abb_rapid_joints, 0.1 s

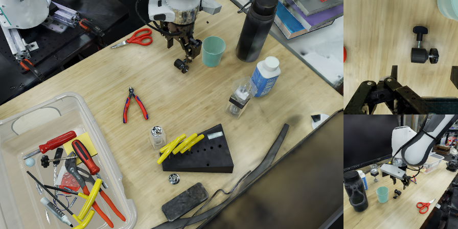R joints 43 25 -18 -126 14 149 103, 504 222 79, -2 -1 -100, 100 -1 -2, 75. Camera 890 -225 823, -31 33 -89, 73 69 1
MoveAbsJ [42.7,25.0,-18.1,-125.7,14.0,148.9,102.8], vmax, fine, tool0;
g_MoveTo 75.2;

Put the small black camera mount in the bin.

MoveAbsJ [42.3,26.1,-18.0,-124.1,15.1,149.2,103.2], vmax, fine, tool0;
g_MoveTo 75.6;
